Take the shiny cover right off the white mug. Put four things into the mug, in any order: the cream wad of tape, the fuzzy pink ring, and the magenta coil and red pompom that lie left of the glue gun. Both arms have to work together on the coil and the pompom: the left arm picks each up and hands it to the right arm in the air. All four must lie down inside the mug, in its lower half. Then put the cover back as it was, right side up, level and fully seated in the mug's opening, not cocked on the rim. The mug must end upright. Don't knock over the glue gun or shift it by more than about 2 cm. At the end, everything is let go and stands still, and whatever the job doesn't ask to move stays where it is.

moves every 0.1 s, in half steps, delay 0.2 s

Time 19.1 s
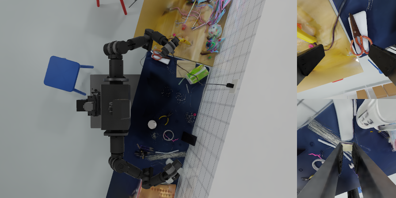C592 R553965098498600495430495429015e505926078 L545968327491600502433495426086e510937351

R499480408506492498490e468476460
R497482414506492498490e470478466
R494484432504494496490e474482474
R494490458e482490484
R498496484e494496494
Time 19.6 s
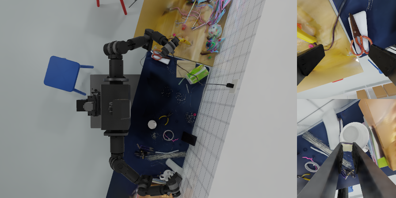C592 R553960075500600499436500423015e499920069 L545968327491600502433495426086e510937351

hold
hold
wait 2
R504532500e492512500
R508600498e472540498
R502650496e456556498
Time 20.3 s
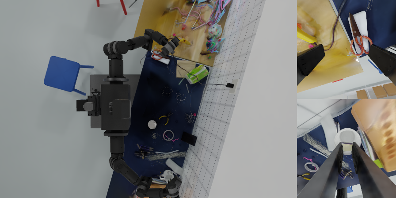C592 R553960073501600500436501423015e496920068 L545968327491600502433495426086e510937351

R492624496e460544500
R492554498e482520500
R496510498
hold
hold
